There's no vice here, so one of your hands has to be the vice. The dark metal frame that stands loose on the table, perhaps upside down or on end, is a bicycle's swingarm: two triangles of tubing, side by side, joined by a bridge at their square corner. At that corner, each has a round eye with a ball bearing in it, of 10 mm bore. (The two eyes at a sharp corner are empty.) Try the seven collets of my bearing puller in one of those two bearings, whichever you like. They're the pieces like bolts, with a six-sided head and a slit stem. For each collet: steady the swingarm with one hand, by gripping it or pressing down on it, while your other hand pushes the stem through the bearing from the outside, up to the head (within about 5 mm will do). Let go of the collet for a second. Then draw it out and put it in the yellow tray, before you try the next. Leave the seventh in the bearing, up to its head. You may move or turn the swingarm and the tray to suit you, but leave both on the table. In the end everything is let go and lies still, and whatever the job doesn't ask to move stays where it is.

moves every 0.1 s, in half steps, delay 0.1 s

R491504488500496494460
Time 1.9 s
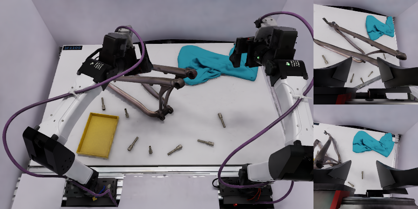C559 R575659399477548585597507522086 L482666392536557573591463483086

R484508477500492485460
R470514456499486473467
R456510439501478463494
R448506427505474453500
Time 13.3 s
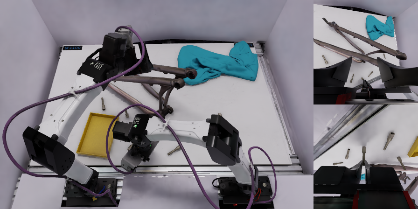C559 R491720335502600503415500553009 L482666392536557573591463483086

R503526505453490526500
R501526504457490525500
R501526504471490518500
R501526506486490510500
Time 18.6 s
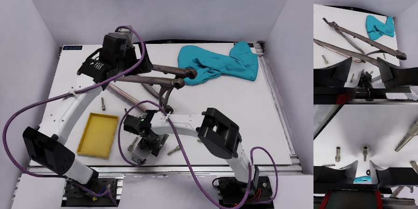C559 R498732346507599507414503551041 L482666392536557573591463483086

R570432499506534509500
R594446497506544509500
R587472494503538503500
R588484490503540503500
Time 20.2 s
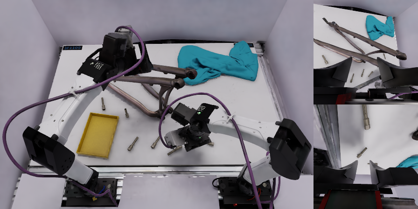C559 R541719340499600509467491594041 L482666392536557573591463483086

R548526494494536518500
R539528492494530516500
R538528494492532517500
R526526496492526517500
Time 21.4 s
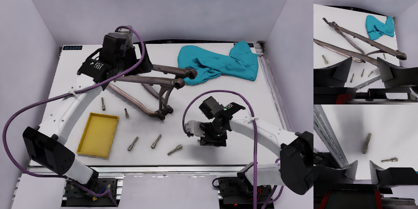C559 R557725339488599503504497600041 L482666392536557573591463483086

R504522499498508509500
R500518498492550508500
R495514497486592510500
R495512497478632510500
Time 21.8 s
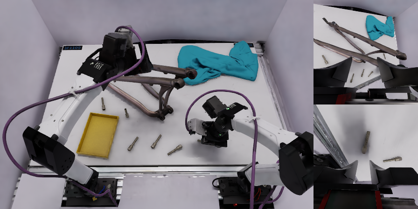C559 R558727339486599503516500599041 L482666392536557573591463483086

R492510500476652510500
R485506506476662510500
R481502507478666510500
R482502509478668510500
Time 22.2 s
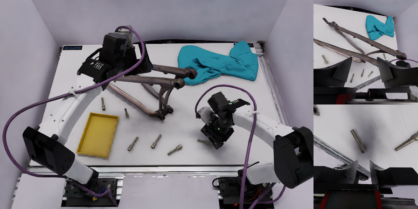C559 R560728337486599501575510566041 L482666392536557573591463483086

R482502509477668508500
R482502511475668508500
R484504508475668508500
R485506506473670509500
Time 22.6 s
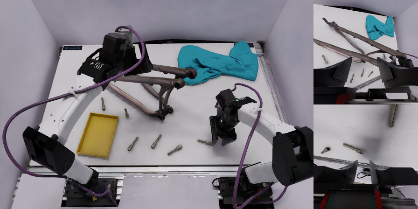C559 R559727338485599502599515492041 L482666392536557573591463483086

R487508499473670507500
R489508499473670507500
R492508500471670507500
R496510499471672507500
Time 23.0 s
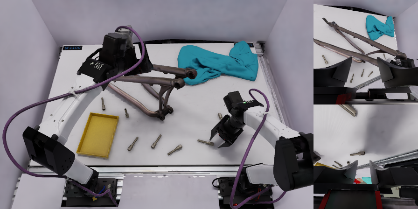C559 R557727339484599503563512423041 L482666392536557573591463483086

R498510499469674508500
R501512496474628504500
R503512495480584503500
R502514493486544502500
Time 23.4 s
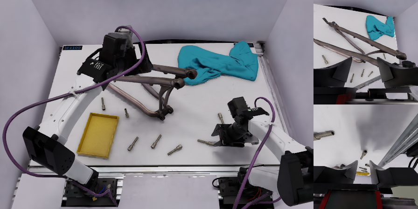C559 R557726341483598505497505400041 L482666392536557573591463483086

R503516489490522501500
R502518485492512500500
R502518483492506500500
R500514485494504500500
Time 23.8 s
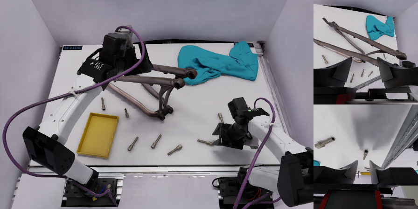C559 R557727341483599504483502401041 L482666392536557573591463483086

R500508494
R500504498
hold
hold
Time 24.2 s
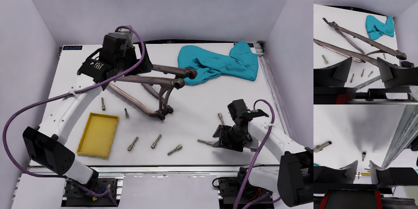C559 R557728340484599503481499402041 L482666392536557573591463483086

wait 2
R496514501
R497524503
R497532503
R498522507
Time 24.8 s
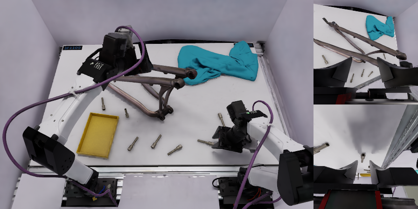C559 R557731339484599501482498402041 L482666392536557573591463483086

R497516511
R497512511506502500500
R496516509
R498518507
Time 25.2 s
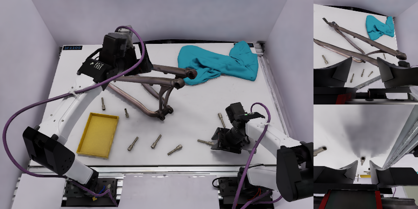C559 R557734339484599502482499402041 L482666392536557573591463483086

R498516509
R498516509
R498510509
R500504508
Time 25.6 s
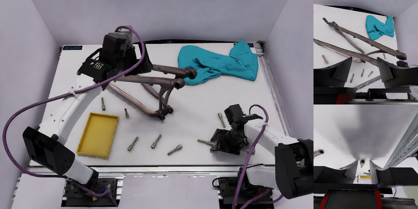C559 R557737339484599502482499402041 L482666392536557573591463483086

R500500508
R500498508
R501498506
R501500506
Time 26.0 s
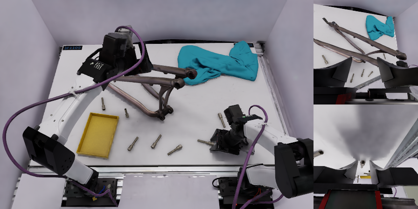C559 R556737339483599502482499402041 L482666392536557573591463483086

R501500504
R501500504
hold
hold
hold
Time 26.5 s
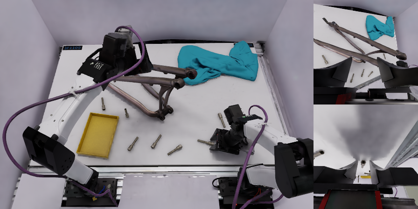C559 R556737340483599503481500402041 L482666392536557573591463483086

R500498502500502500460
R500498500500502500460
R500498500500500500472
R500498500500500500483
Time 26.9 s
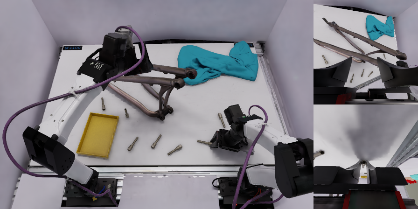C559 R556737340483599503480500402018 L482666392536557573591463483086

R500500500500500500483
R500500500500500500483
R500490500
R500480500
R500470500
R499460502
R498450509
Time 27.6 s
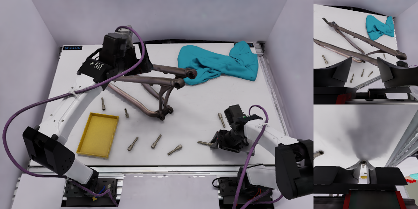C559 R557736339484599502480499402018 L482666392536557573591463483086

R498446507
R499458504508454500490
R500472500516408498490
R500484500522368496490
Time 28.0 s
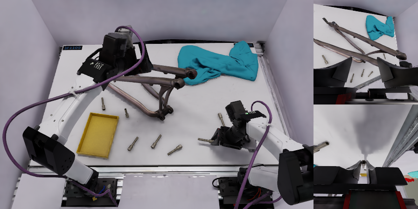C559 R556730340483599503488501401018 L482666392536557573591463483086

R502490500526346496490
R505490503530338495490
R505490505532332496490
R506490507534328497490
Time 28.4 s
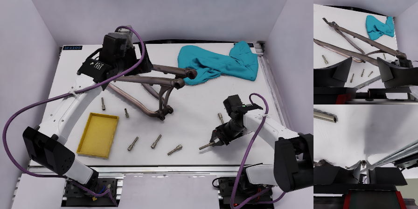C559 R556730339484599501551509414018 L482666392536557573591463483086

R504492507534326497490
R521484519526358496490
R539474531519392493490
R558464541512416489490
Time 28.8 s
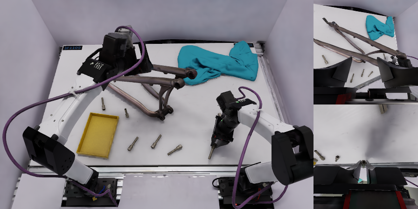C559 R556729338484599500595515472018 L482666392536557573591463483086

R572460539507428486490
R581460535502432483490
R584462530497432482490
R584462528496432483490
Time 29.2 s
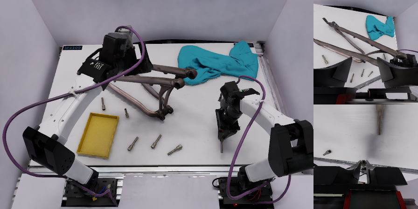C559 R564724345489599500599511504018 L482666392536557573591463483086

R581464525494434483490
R562472517495448487490
R557476514495452487490
R551480514493458489490
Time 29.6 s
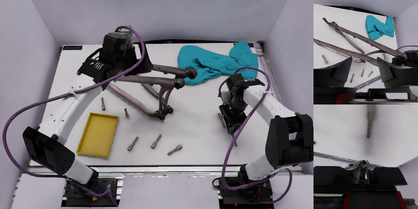C559 R573720349496600497595505530018 L482666392536557573591463483086

R552480516496462491490
R548480519496468491490
R541482514496472493490
R536484513496474493490
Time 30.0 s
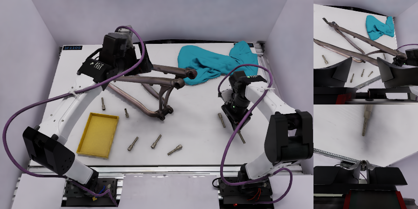C559 R579718350500600494590503544018 L482666392536557573591463483086

R532486512497478495490
R532486511497480495490
R532486512497480495490
R530486511499482494490
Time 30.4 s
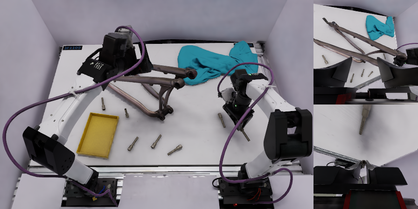C559 R582718352502600493585502552018 L482666392536557573591463483086

R525488508499486496490
R520488505499492496490
R516488506499494496490
R514490505
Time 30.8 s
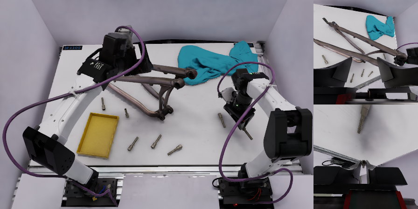C559 R583717352504600492582501557018 L482666392536557573591463483086

R514490505
R514490505
R512492505
R509494502
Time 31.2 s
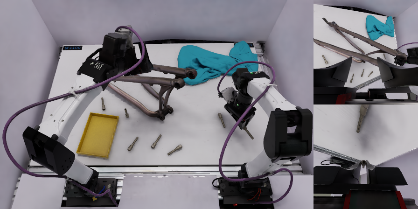C559 R584716353505600493582501558018 L482666392536557573591463483086

hold
hold
hold
hold
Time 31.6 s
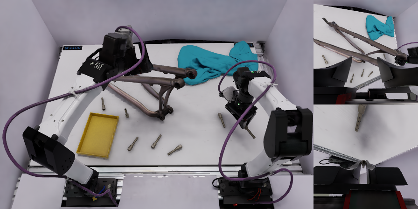C559 R585716353505600492581500559018 L482666392536557573591463483086

hold
L487502491496498501460
L475504484490496502460
L455512468483490504467
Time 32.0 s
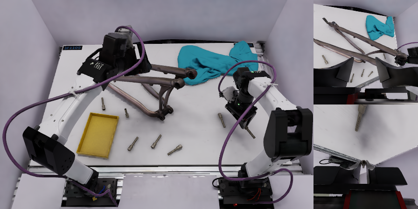C559 R585716353505600492581500559018 L482666392536558573592463484062

L434518453475484508493
L426530445469478510500
L426540438466474513500
L442536449472478511500
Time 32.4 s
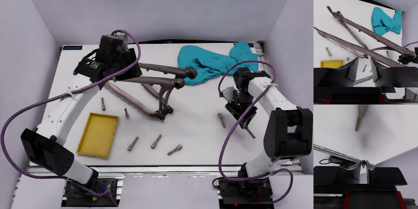C559 R585716353505600492581500559018 L475670387530567568594466493042

L449556453470476514500
L452574459469472516500
L455576462471472518500
L458584463473470517500
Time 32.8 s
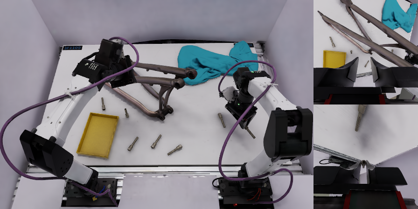C559 R585716353505600492581500559018 L469678382520577561595471506042

L462588466476470519500
L463594468476468519500
L466594473478466520500
L468596479478464520500
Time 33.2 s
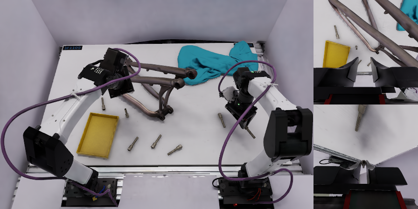C559 R585716353505600492581500559018 L464690378507584553596479521042

L469594483478466520500
L471586493482468519500
L475570500486470518500
L478556504490474517500
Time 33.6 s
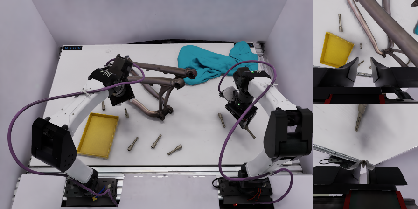C559 R585716353505600492581500559018 L461703375494590544593489535042

L483548504492478517500
L484536502493482514500
L484530500495486512500
L485526500497488511500
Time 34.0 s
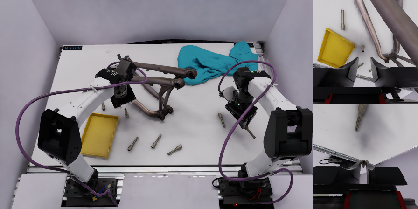C559 R585716353505600492581500559018 L460709376486591539590495544042

L485524500499488511500
L486528502497490511500
L485530500497490511500
L487528497495492512500
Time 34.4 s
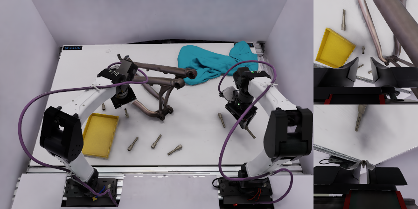C559 R585716353505600492581500559018 L460711377483591538588497547042

L486522495496494509500
L486516493496494509500
L488512493498496509500
L488512493498496509500
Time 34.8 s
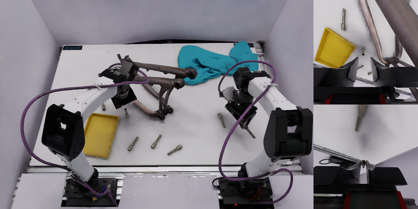C559 R585716353505600492581500559018 L460713378482591537587498548042

L488512493498496509500
L488512493498496507500
L490508494497498505500
L495506495
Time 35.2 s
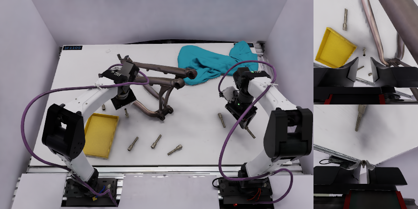C559 R585716353505600492581500559018 L459714377479591536587500550042

L497502497
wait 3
L500512498
L500522498
L501528498
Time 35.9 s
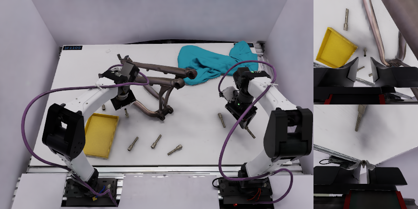C559 R585716353505600492581500559018 L458715377478591536587501550042

L503520505
L507514511
L508510515505500497500
L507514513
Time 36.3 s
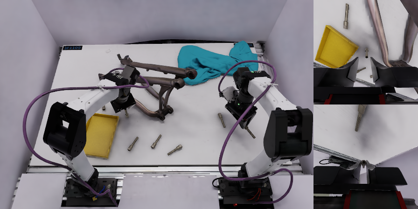C559 R585716353505600492581500559018 L457719376477591534587503550042

L507514511
L507512511
L507510511
L507506511
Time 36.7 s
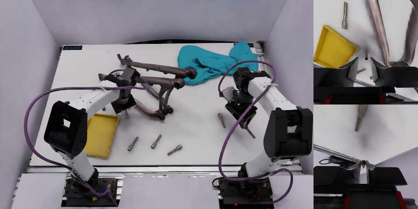C559 R585716353505600492581500559018 L457721376477591533587504550042

L507504511
L506500509
L506498509
L506498509
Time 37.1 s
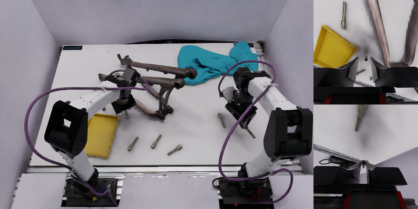C559 R585716353505600492581500559018 L458722376477591534587503550042

L506498509
L506498507
L503498505
hold
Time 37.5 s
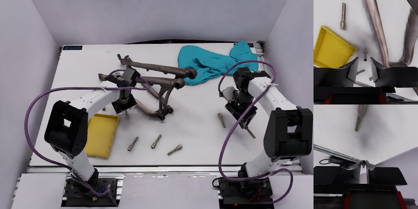C559 R585716353505600492581500559018 L458722377478591535587502550042

hold
hold
hold
L502500500500500500495
L502500500500500500495
